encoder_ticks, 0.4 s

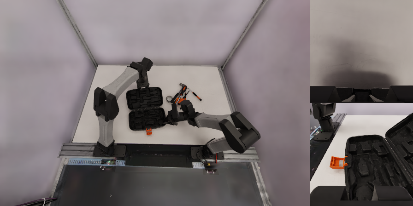R joints 33 85 26 19 -51 -33, 187 -43 36, -3 91 -41, 100 3 -1, 10. L joints -29 118 110 -61 -16 -37, 403 109 125, 43 7 -90, 19 -98 1, 25. Camera -123 14 843, 49 1 -87, 2 -100 0
2425,3013,2340,2259,1463,1669,10,1721,3390,3295,1354,1871,1629,25

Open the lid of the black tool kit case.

2426,3028,2329,2210,1494,1668,10,1734,3449,3268,1435,1891,1672,21
